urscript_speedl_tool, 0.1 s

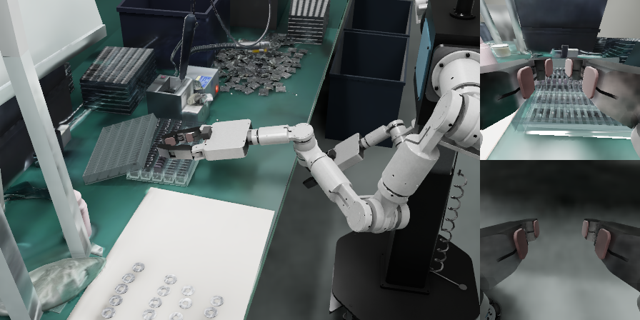R 297 1583 2097, -73 67 14, 19 0 98, 101. L -244 1063 1567, -96 22 16, 16 1 99, 38. Base. Camera 1165, 0 58 81, 100 0 0

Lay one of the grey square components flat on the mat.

speedl(in_tool([0.000, 0.000, 0.000, 0.00, 0.00, 0.00]), a=5) # right
rq_move(0) # right
speedl(in_tool([-0.014, 0.005, -0.007, -0.02, 0.11, 0.00]), a=5) # left
rq_move(162) # left
set_base([0.000, 0.000, 0.00])
